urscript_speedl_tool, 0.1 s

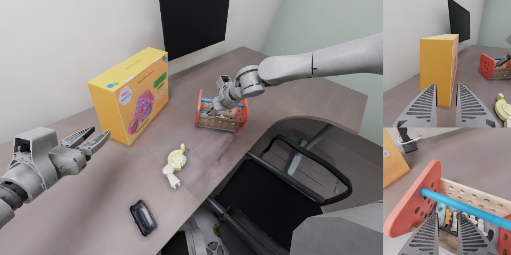R 154 523 600, -15 84 52, 96 0 28, 43. L -265 409 326, 18 35 92, 98 0 -19, 47. Base. Head -12 48. Camera 625, 7 74 67, 100 -9 0

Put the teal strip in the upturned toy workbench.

speedl(in_tool([-0.031, -0.073, -0.171, 0.16, -0.20, -0.02]), a=5) # right
rq_move(161) # right
speedl(in_tool([0.000, 0.000, 0.000, 0.00, 0.00, 0.00]), a=5) # left
rq_move(153) # left
set_base([0.000, 0.000, 0.00])
set_head([0.00, 0.00])
